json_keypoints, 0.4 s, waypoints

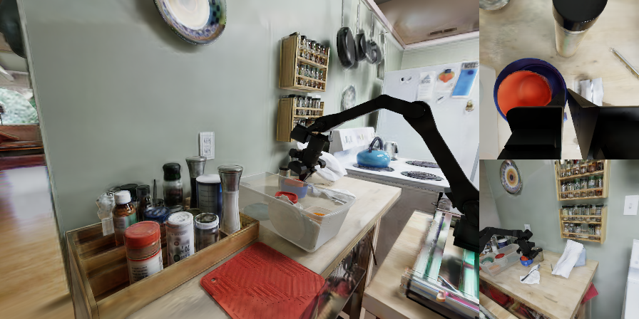R 477 45 69, 31 0 -95, -2 -100 0, 2. Camera 41 760 317, 74 -64 -20, -65 -76 1
{"arm": {"points": [440.2, 45.5, 183.0, 477.3, 56.3, 68.8, 476.8, 34.0, 68.8]}}

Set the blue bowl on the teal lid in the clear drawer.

{"arm": {"points": [435.4, 57.1, 306.8, 479.3, 67.0, 195.1, 479.3, 47.0, 195.1]}}
